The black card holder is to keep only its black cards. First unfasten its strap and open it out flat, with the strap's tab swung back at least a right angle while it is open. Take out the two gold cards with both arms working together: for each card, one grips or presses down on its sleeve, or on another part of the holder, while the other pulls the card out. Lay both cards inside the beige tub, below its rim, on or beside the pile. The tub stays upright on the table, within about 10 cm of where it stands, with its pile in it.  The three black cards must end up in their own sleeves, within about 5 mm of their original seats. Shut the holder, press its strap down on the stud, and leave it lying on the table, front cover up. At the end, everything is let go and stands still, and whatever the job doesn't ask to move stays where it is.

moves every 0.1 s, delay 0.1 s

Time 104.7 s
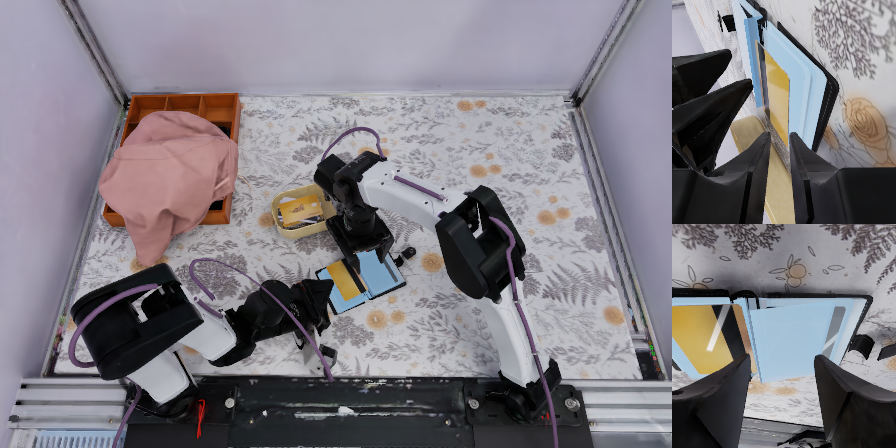C560 R512735363503600498587499549049 L495733348579547540459588478015

R502508499
R502508499
R503507498
R503506498
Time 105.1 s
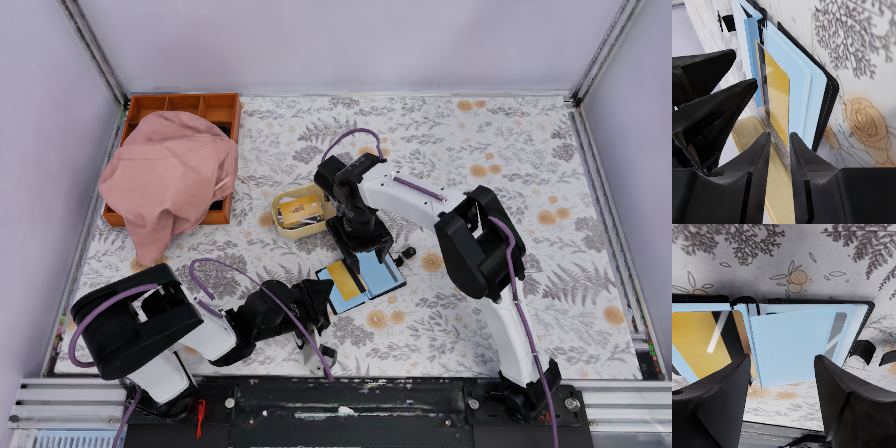C560 R511736363502600498587499549049 L495733348579547540459588478015

R503505498
R503505498
R503505498
R503504498
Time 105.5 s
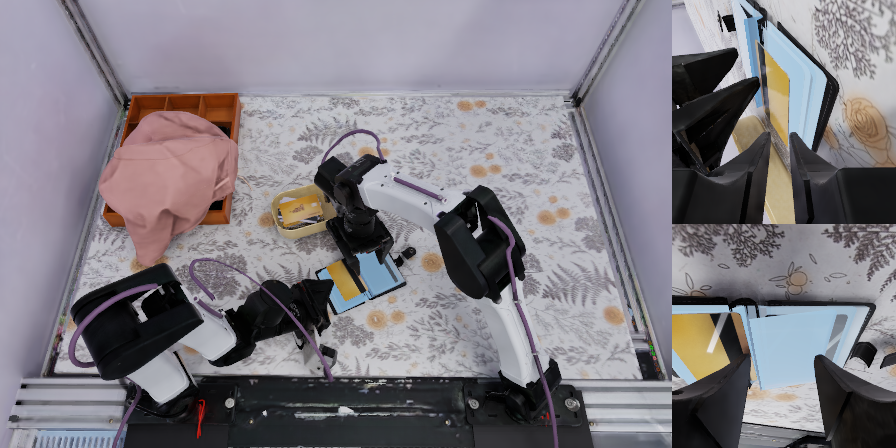C560 R512736363502600498587499549049 L495733348579547540459588478015

R502502499
hold
hold
hold
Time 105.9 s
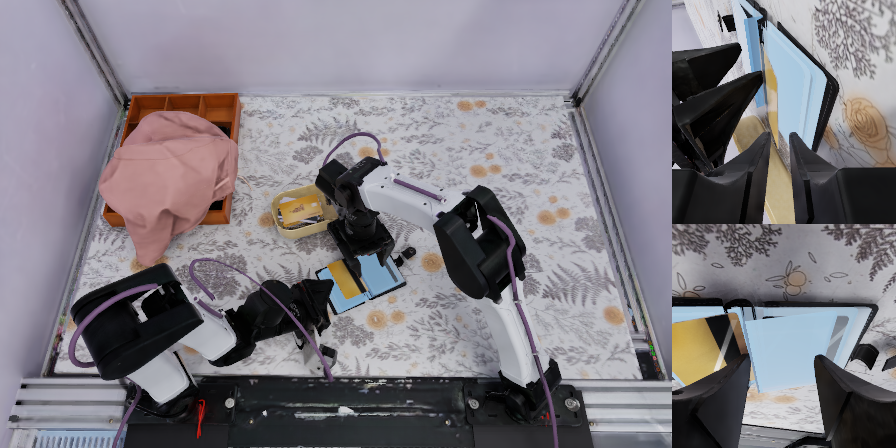C560 R512737362503600498587499549049 L495733348579547540459588478015

hold
hold
L503502503
L506504505
L510504507
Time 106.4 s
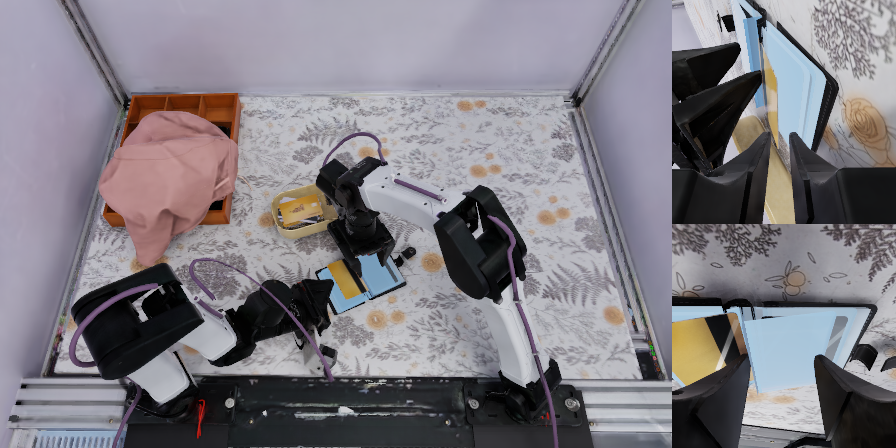C560 R512737362502600498587499549049 L495733348578548540458588477015

L513500508
L515495509501501497500
L517495508501501497500
L513497505
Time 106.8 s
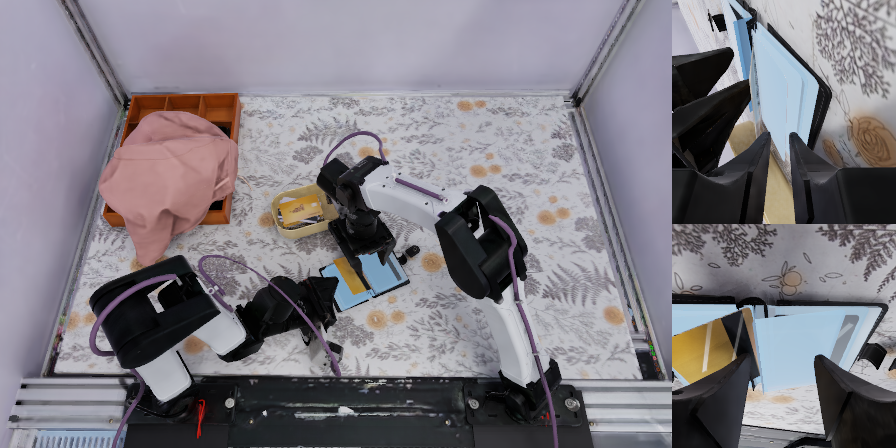C560 R513737363502600498587499549049 L498734351578548540458588477015

L508498501
L504498498500501499486
L503497498500501498486
L503497498500501498492
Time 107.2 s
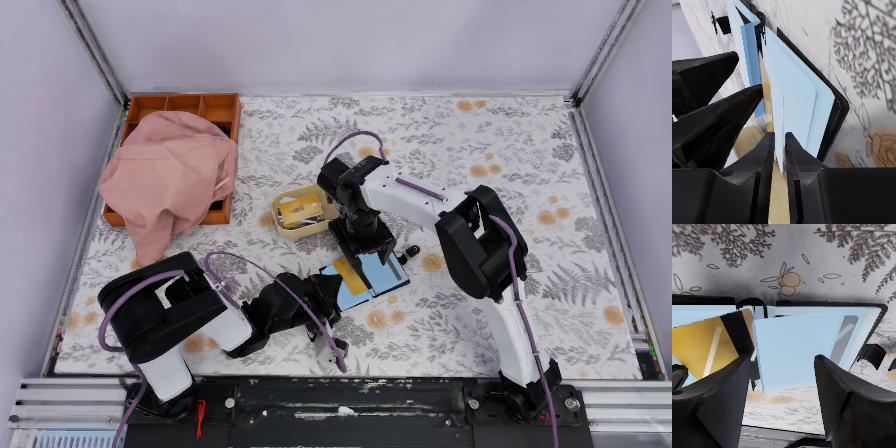C560 R513737363502600498587499549049 L500734352578547540458588478007

L502500497
L501501497
L501501497
R499491500 L500502498
R498481501 L500502498
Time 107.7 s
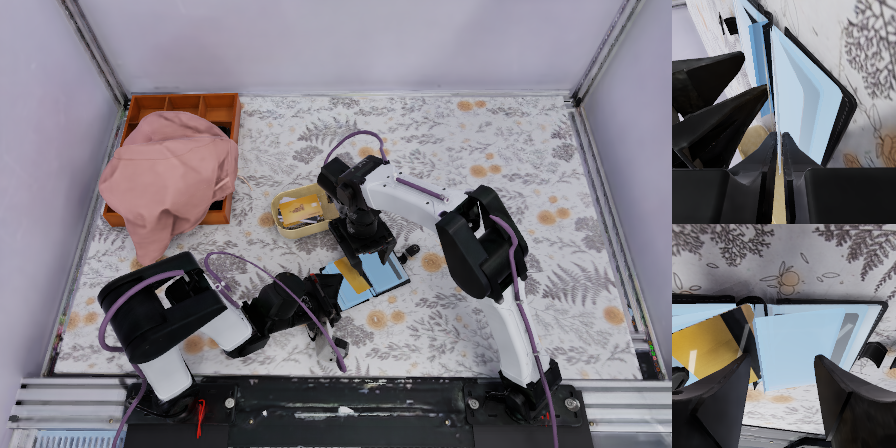C560 R513737363502600498587499549049 L500733352579546541459589479004

R504479506 L497498496
R511480510 L494495494
R512486508 L494496495
R515487508 L491492494
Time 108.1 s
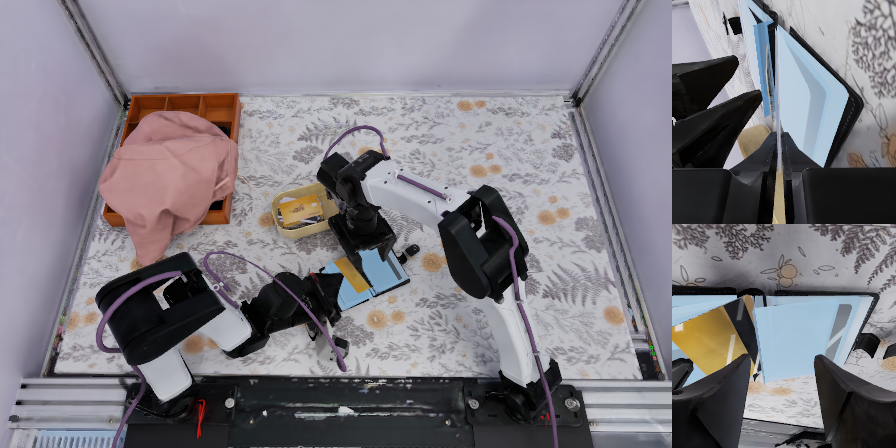C560 R513734364502600498587499549049 L500732352579546541460589478004

R514486508 L491491493
R513486508 L490491492
R510487505 L492492494
R507490503 L493493495
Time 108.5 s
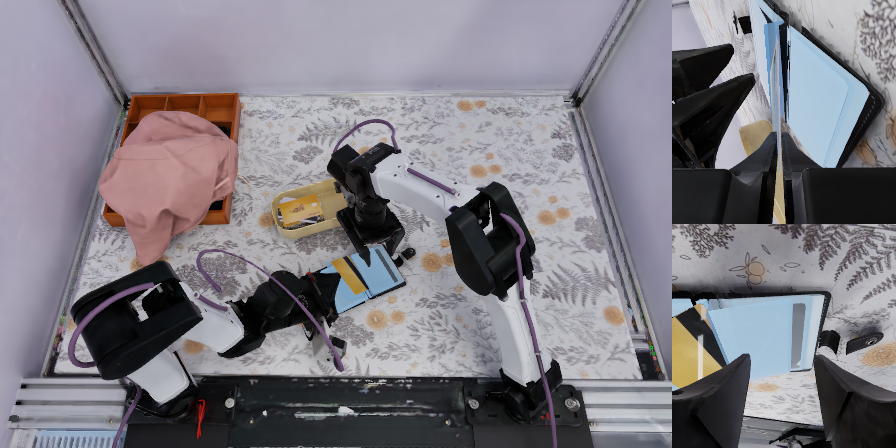C560 R517732366502600498588499548049 L499730351579546540459589477004

R504492501 L493493496
R502493500 L493490496
R502493500 L493489496
R502493500 L492489496
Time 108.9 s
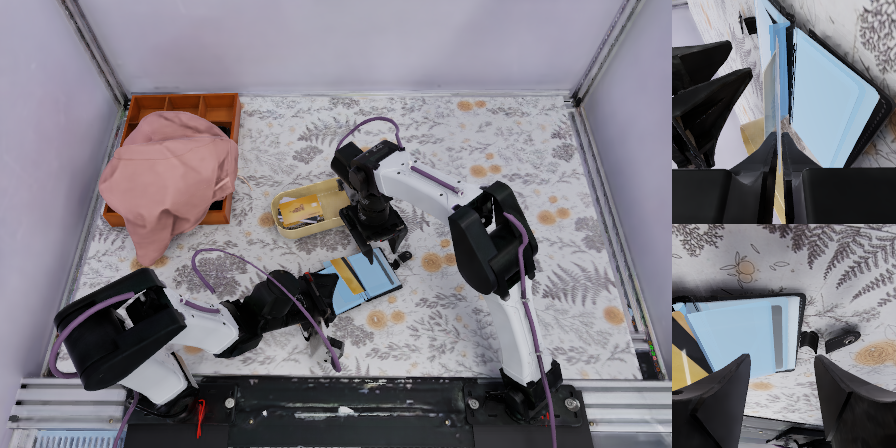C560 R518732367502600498588499548049 L498728350579547540459588477004

R502493500 L493491497
R501494500 L494494498
R500496501 L495496499
L496497500
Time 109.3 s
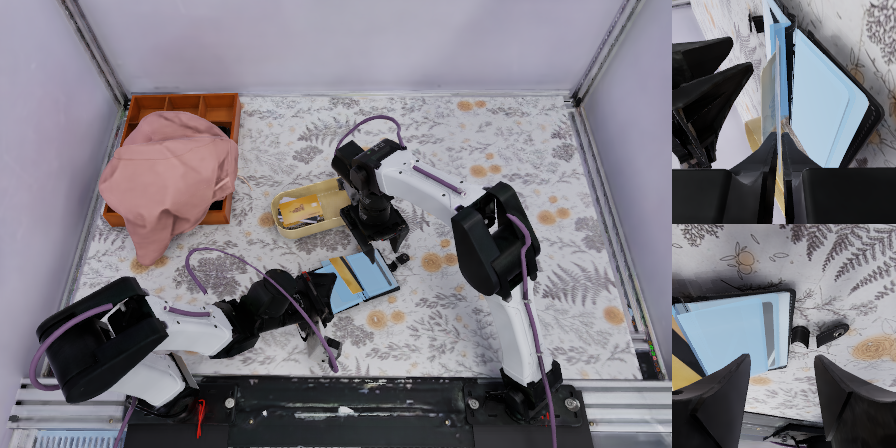C560 R519730366502600498587499549049 L497726349579548539458588476004

L496496500
L497495500
R499501502 L499495500
R499501502 L501495501
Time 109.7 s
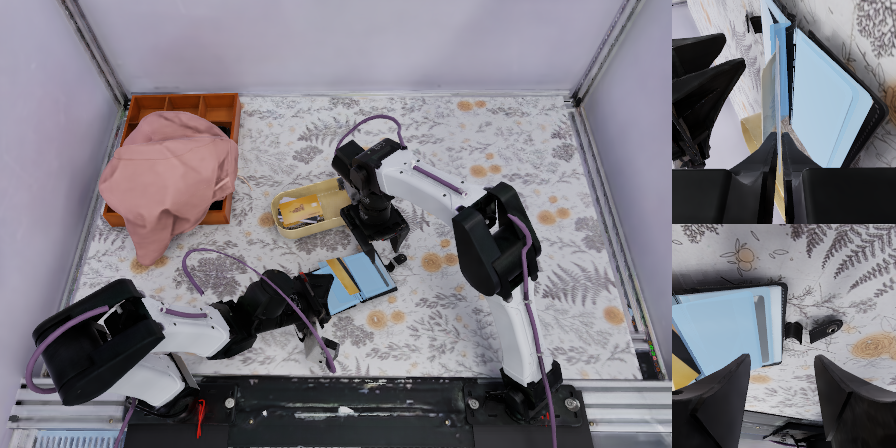C560 R519730366502600498587499549049 L495726349578548539459588476004

R499501502 L502496501
R499500502 L502497501
L502497501
L502497501
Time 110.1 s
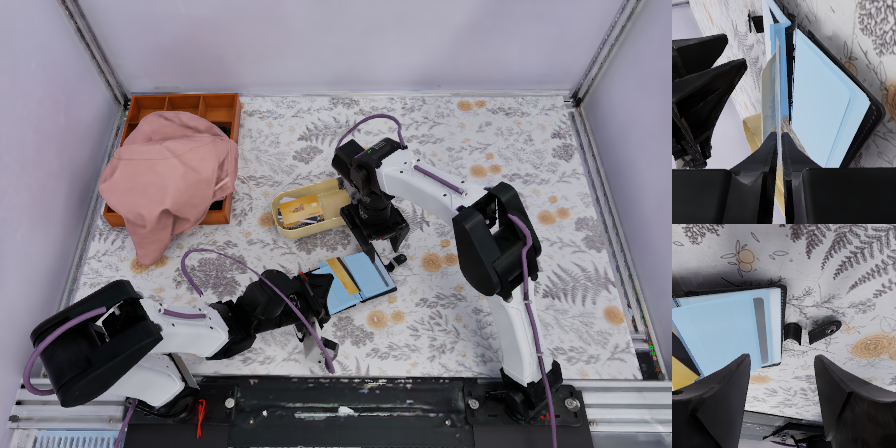C560 R519730367502600498587499549049 L495726349579548539459588476004

R500502500 L501497501
R500502499 L501498501
R500502499
R500502499
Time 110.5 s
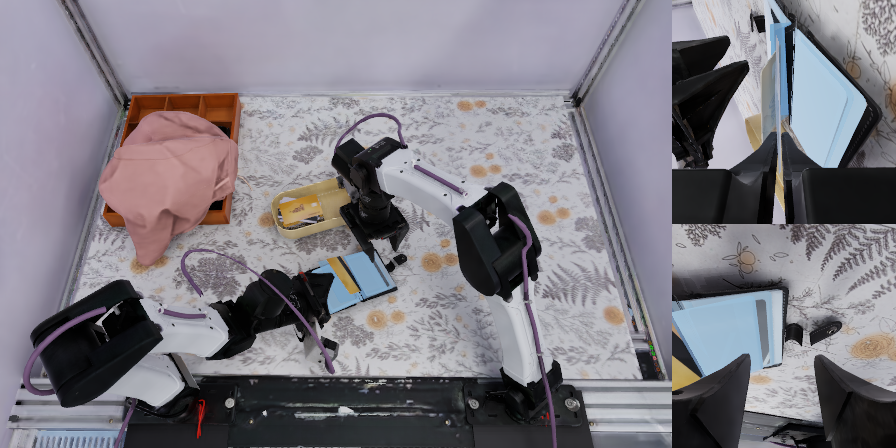C560 R518730367502600499587499549049 L496726349579547540459588477004

R500502499
R500502499
R500502499
R500502499 L500504500
R500502499 L501508500
R500502499 L500512500
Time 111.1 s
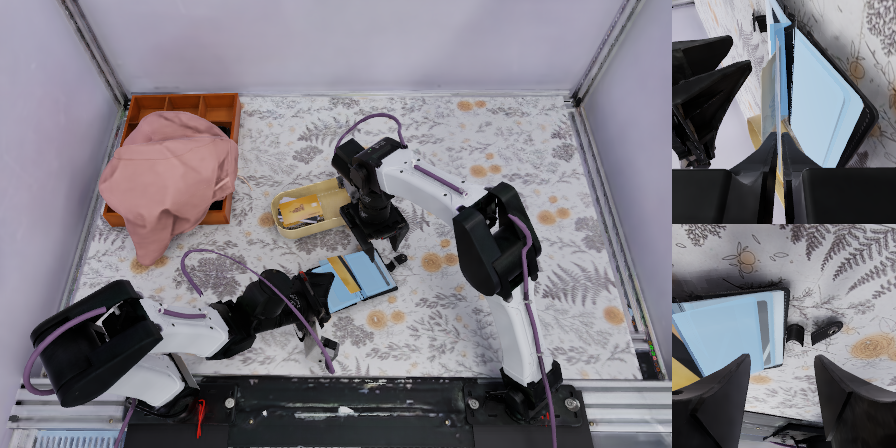C560 R518729367502600499587499549049 L496725349579546540460589478004

R501502500 L499518499
R501502500 L498519499
R501502500 L499516499
R500502499 L500510500
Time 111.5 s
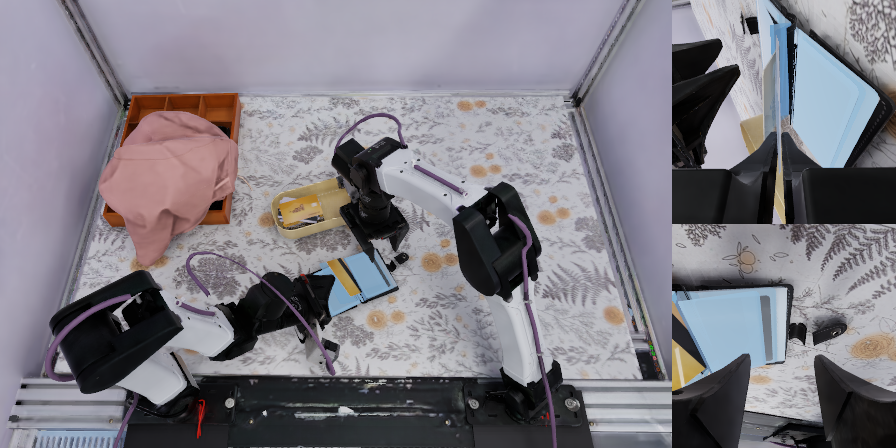C560 R518730367502600499587499549049 L496729349579546540459589478004

R500502499 L500506500
L499505499499500501514
L498506499499500502513
L498508498498500502511
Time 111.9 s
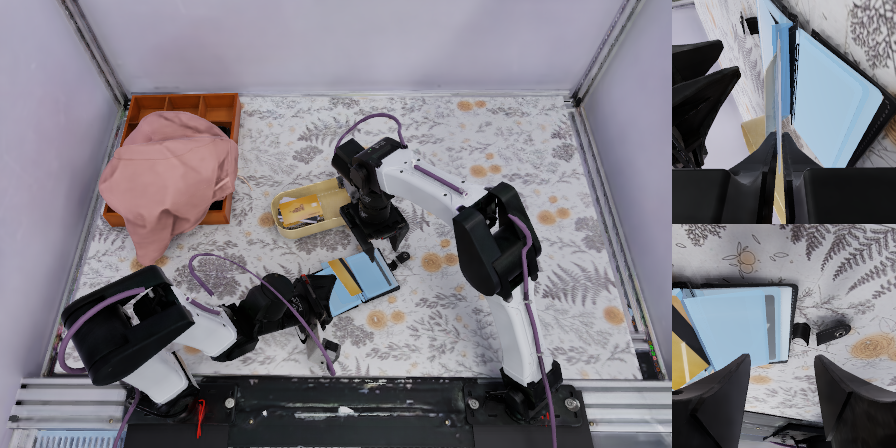C560 R518730367502600499587499549049 L497729350580544540461590479015

L497509498498500503500
L497509498498499503500
L497508498498500502500
L492506495
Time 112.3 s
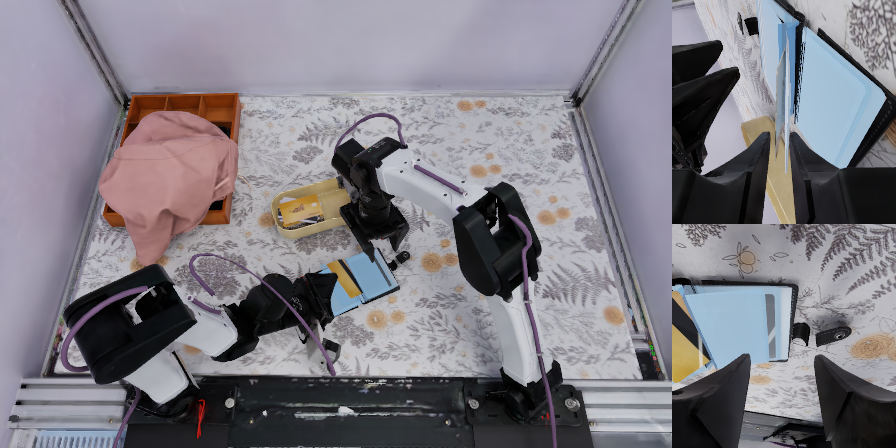C560 R518730367502600499587499549049 L497730350580545540460589479016

L489504493
L487501493
L492495496
L494492498
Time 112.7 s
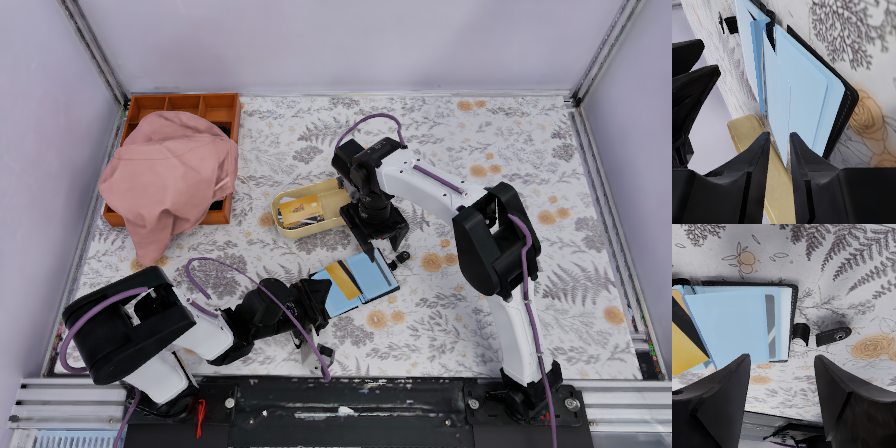C560 R518730367502600499587499549049 L493732348579548539458588477016

L494495497
L492497495
L491498494
L492498495
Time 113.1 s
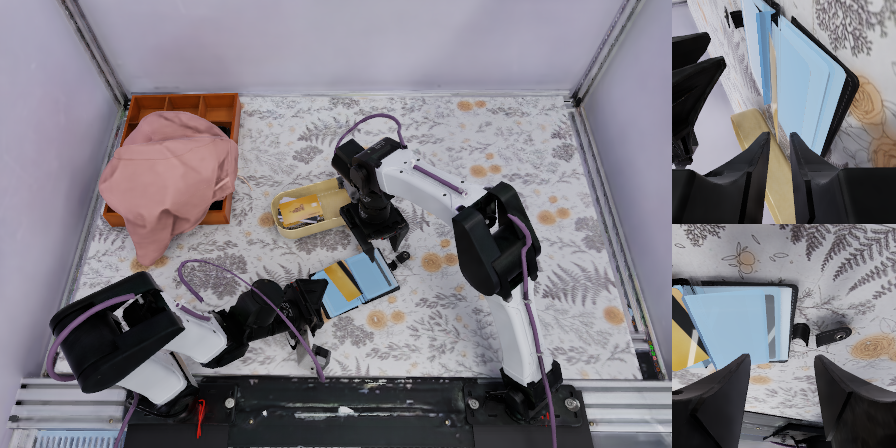C560 R518730367502600498587499549049 L491731347579546540460589478016

L494498497
L496499498
L498499498
L498500498
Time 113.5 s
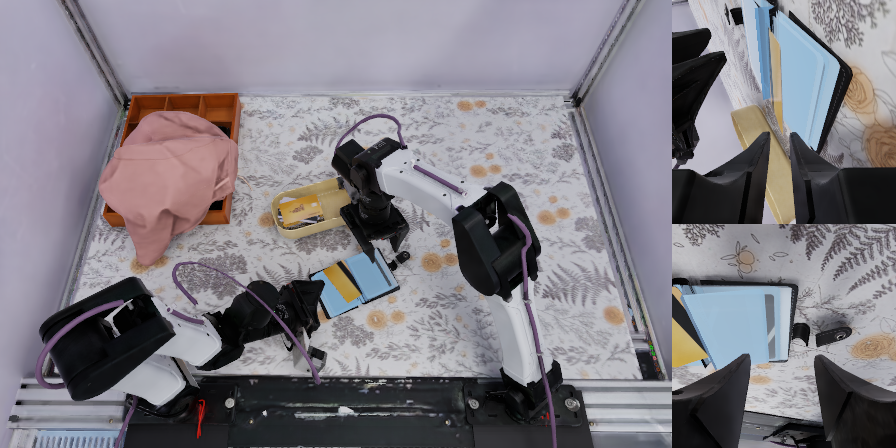C560 R519730367502600498587499549049 L490730346579546540460589478016

L499499499
L499499499
hold
hold
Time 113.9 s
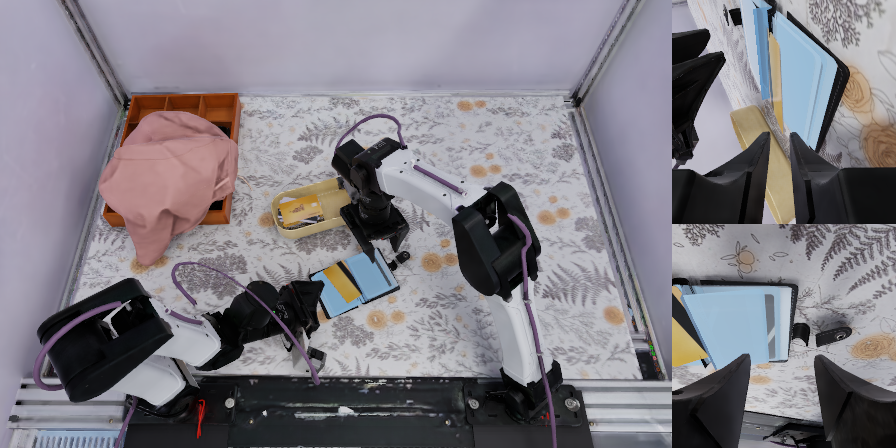C560 R519730367502600498587499549049 L490730346579546539460589478016

hold
hold
hold
hold
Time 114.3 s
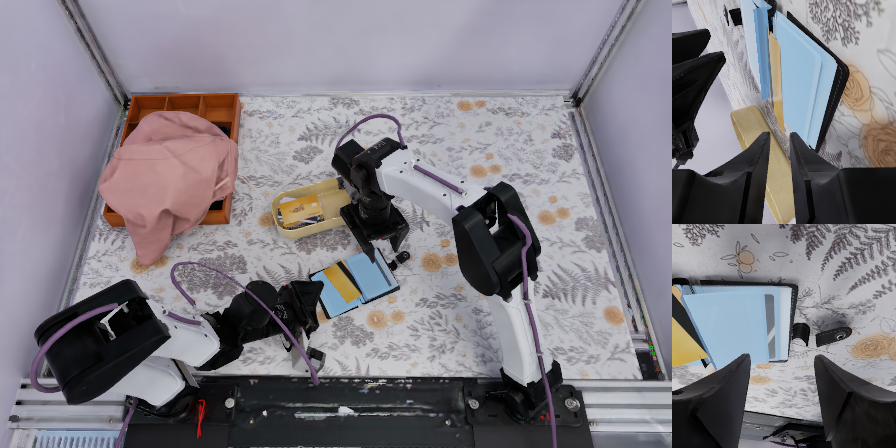C560 R519730367502600498587499549049 L490730346579546539459589478016

hold
L503501502
L505503504
L508504505
L511504507
L512500508
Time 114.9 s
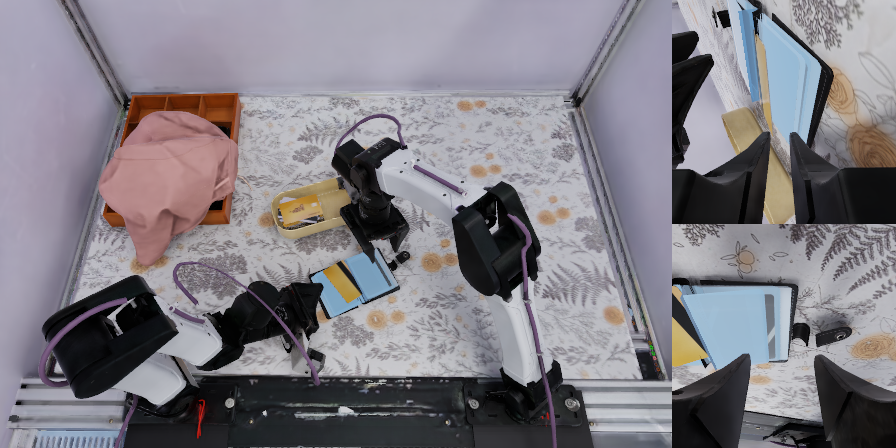C560 R519730367502600498587499549049 L489733346578549538457587476016

L514495509503501496500
L514493510504501496500
L515492510504501495500
L516492510504500496500
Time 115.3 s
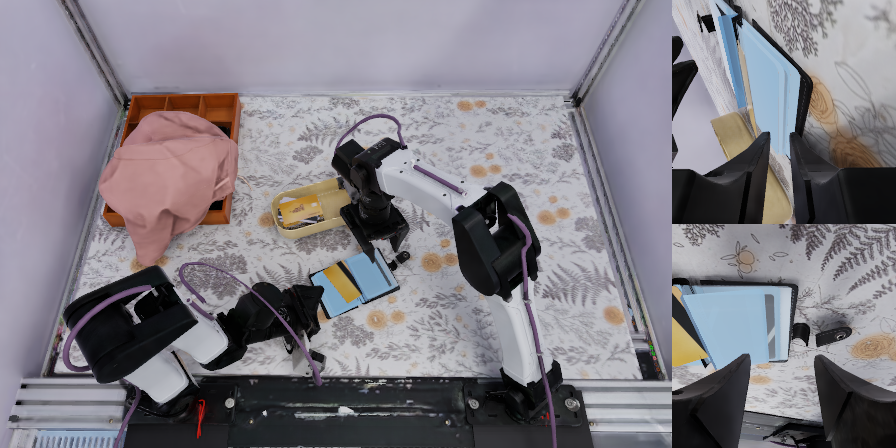C560 R519730367502600498587499549049 L490736346578551538456586475016

L518492511503500496500
L519492511502500497500
L519492511502500497500
L518493510502500497500
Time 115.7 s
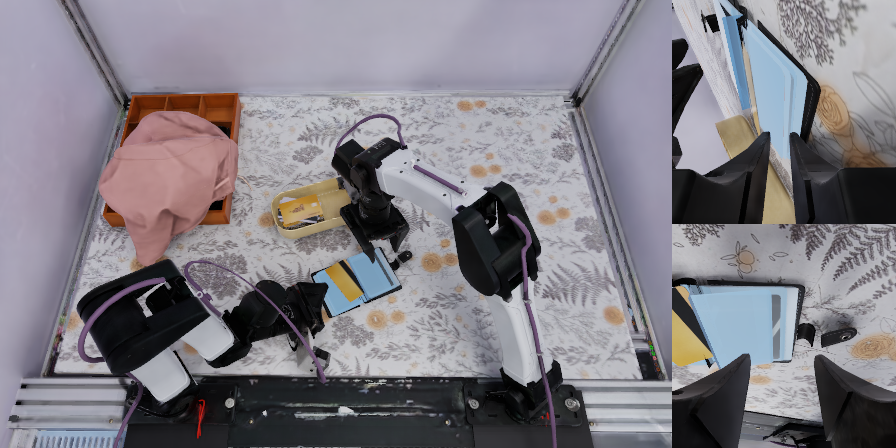C560 R519730367502600498587499549049 L492736348578549538457587477016

L516495509
L516496509
L516496508
L514496507
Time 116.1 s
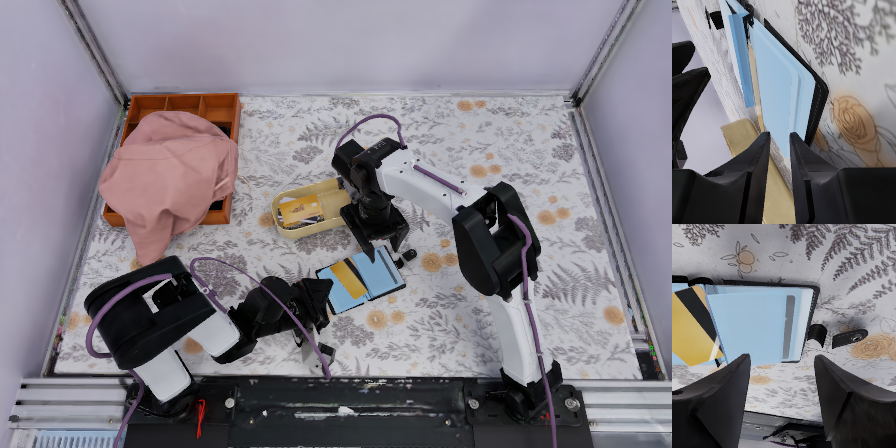C560 R519730367502600498587499549049 L495735349579548538457588477016

L512496505
L510497504
L509497504
L509497504
L509497504
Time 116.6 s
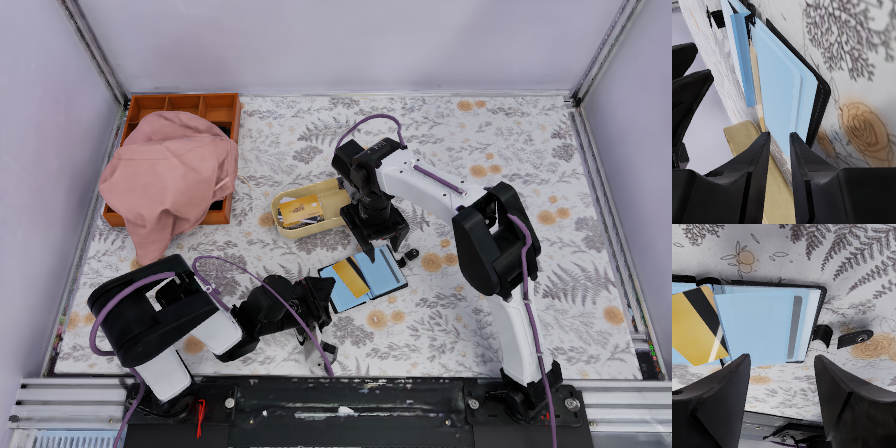C560 R519730367502600498587499549049 L496735350579548538458588478016

L508497503
L504498502
L502498502
L500499502
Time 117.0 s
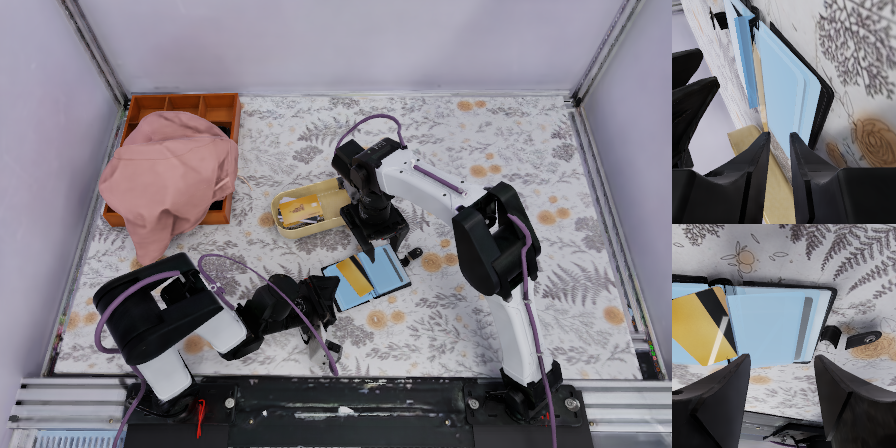C560 R519730367502600498587499549049 L498734350579547538458588478016

hold
hold
hold
hold
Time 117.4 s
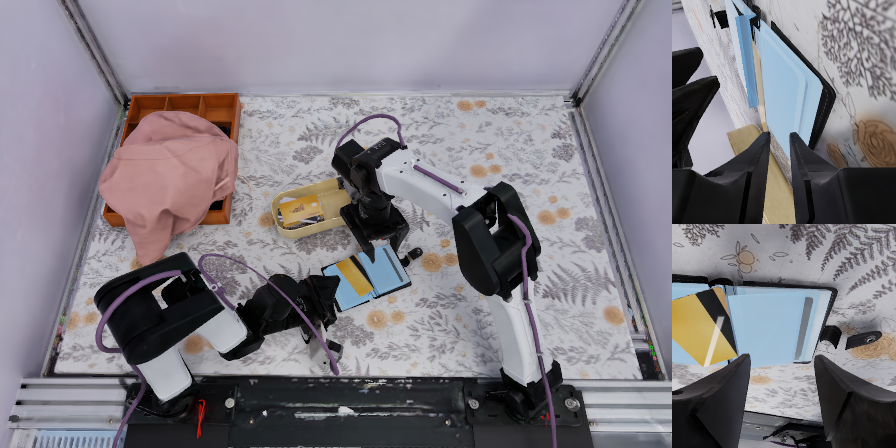C560 R519730367502600498587499549049 L498734351579547539459588478016

hold
L498496499500502500500
L495494498500504500500
L496494498500505500500
L496495497500505500500
L502498497500504501500
L506501497500504501500
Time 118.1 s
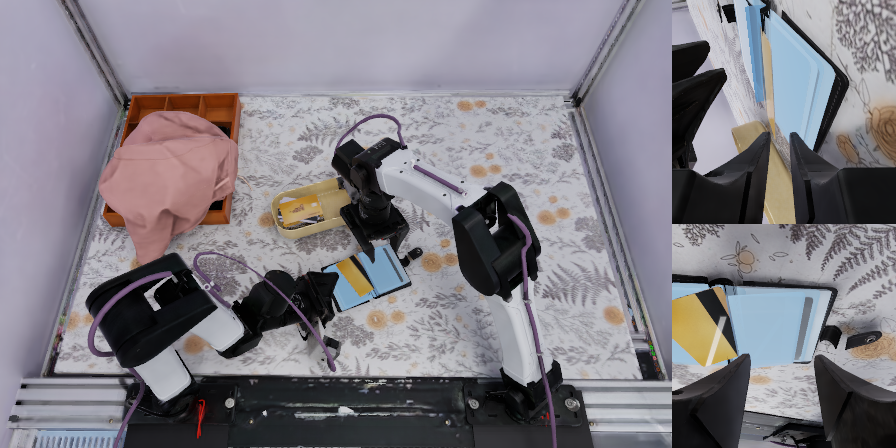C560 R519730367502600498587499549049 L497733352580546538460589478016

L509500500500504501500
L512500502500503501500
L512502501500503502500
L511505499499503503500
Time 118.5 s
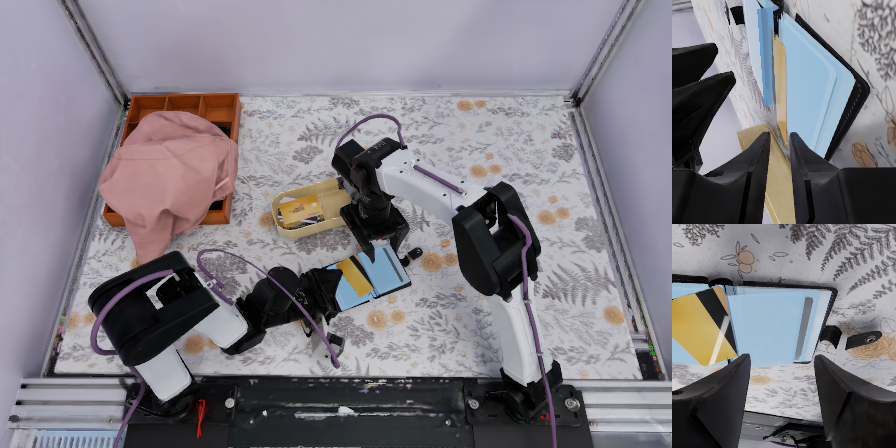C560 R519730367502600498587499549049 L500731353581544538461590479016

L508507498499503503500
L506507499499502503500
L506507500499502503500
L507505500499502503500
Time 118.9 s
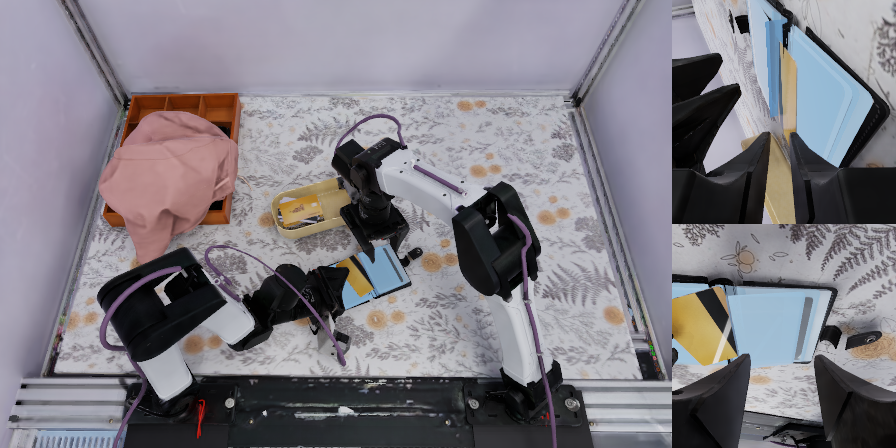C560 R519730367502600498587499549049 L503732354581545537460589479016

L505505499499501503500
L502505497499501503500
L499507496499501503500
L498507497499501503500
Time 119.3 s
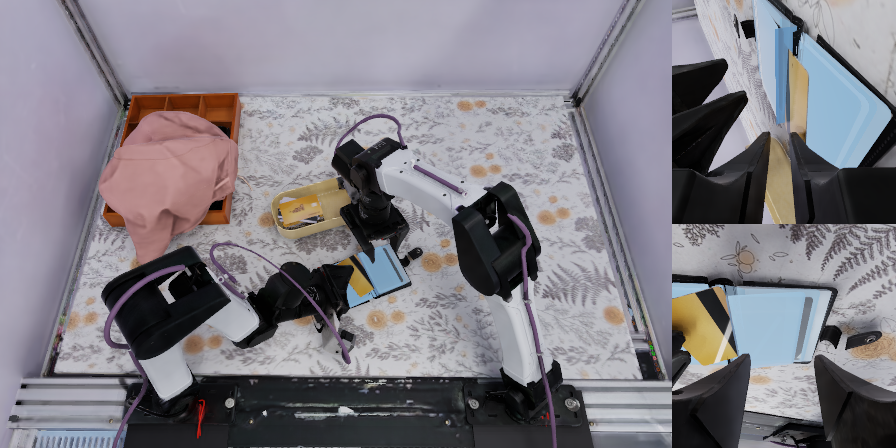C560 R519730367502600498587499549049 L505731355582544537460590480016

L498507497499501503500
L498505497
L498504498
L498503498
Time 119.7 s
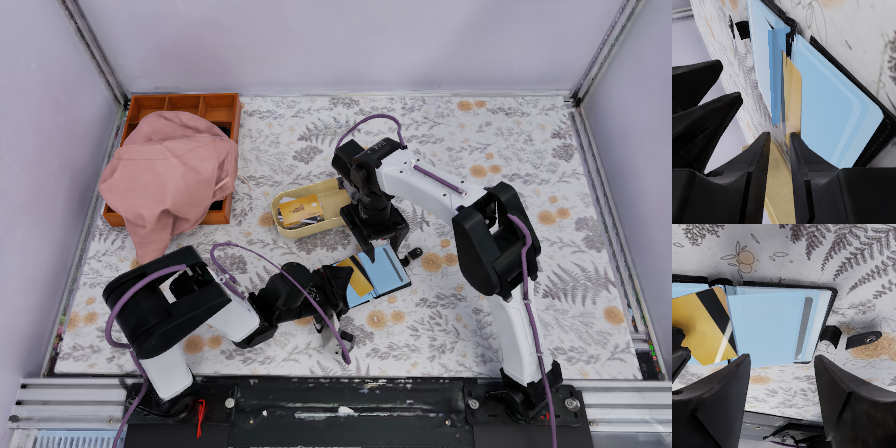C560 R519730367502600498587499549049 L504732354581546537459589479016

L499502498
hold
hold
hold
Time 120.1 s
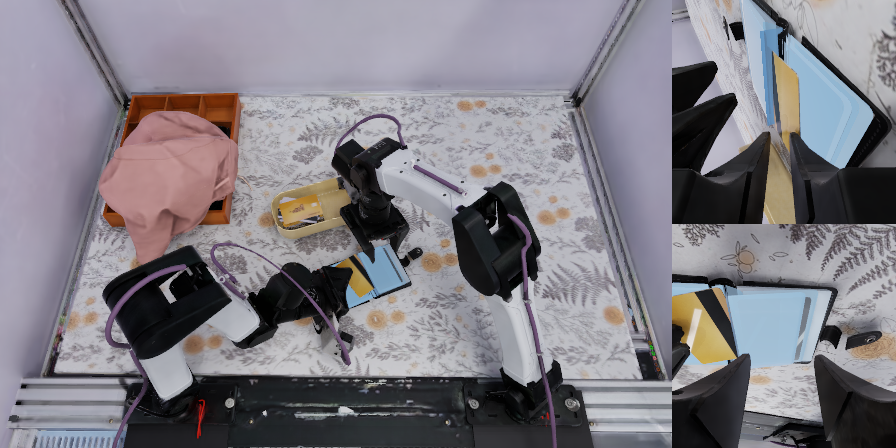C560 R519730367502600498587499549049 L504733354581547536458588479016

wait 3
R496503498500502500500 L498496499
R493506495500503500500 L496493498
R489510492500505500500 L492493497
R487512490500506500500 L488494495
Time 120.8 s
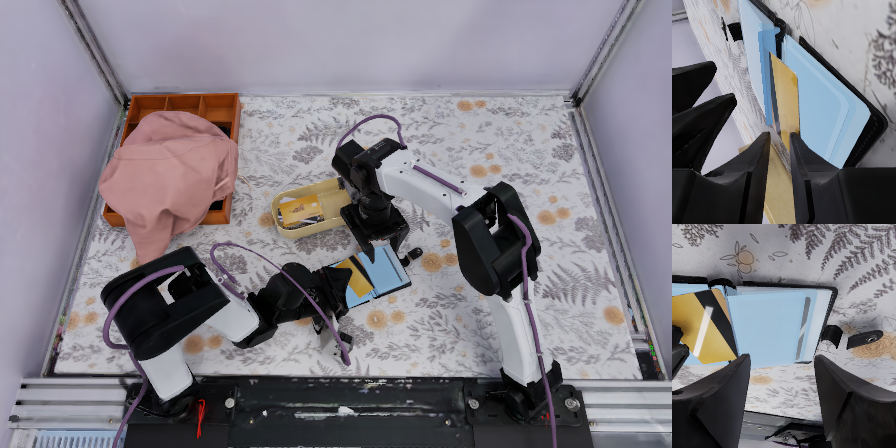C560 R519730366502600498588499548049 L504733354580547536457588479016

R487509492500504500500 L485498493
R490505495 L482502491
R493505498 L487501494
R495506499 L491499498
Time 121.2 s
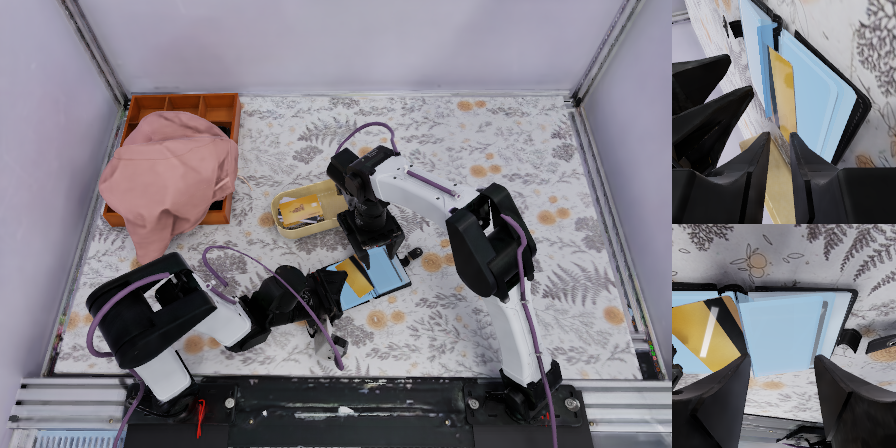C560 R517733364503600497589499545049 L501732352580548536457588480016

R496509499 L495501499
R496511498 L496504500
R496510499 L495506500
R496509499 L496508500
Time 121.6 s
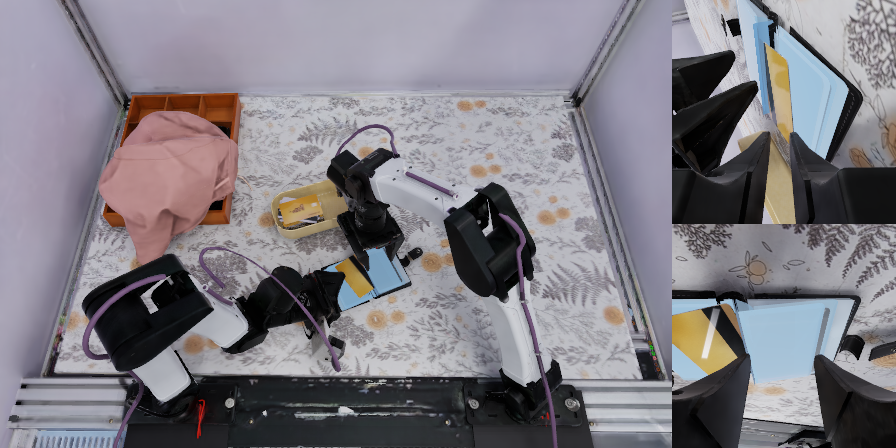C560 R517735364503600497590499544049 L500732351580548536457588480016

R496507499 L496508500
R496507499 L496504500
R496505499 L497500501
R496504499 L496501500
